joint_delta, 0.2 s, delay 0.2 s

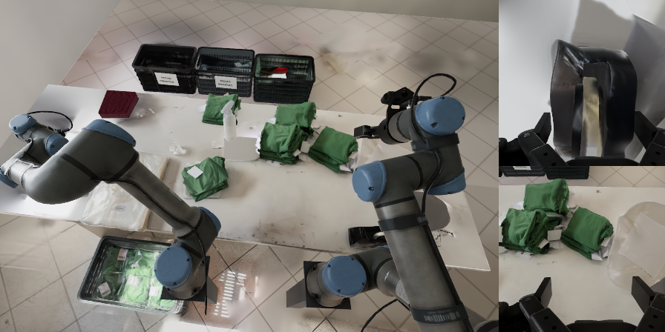R joints -73 -54 -111 -76 81 15, 376 -335 1225, 50 -2 -86, -3 -100 0, 87. L joints -25 -125 -84 -61 90 42, 410 833 859, 0 0 -100, 37 -93 -1, 88. Camera -139 32 1865, 52 1 -86, 5 -100 1

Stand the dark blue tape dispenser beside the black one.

R500500500500500500501 L500500501499499500459
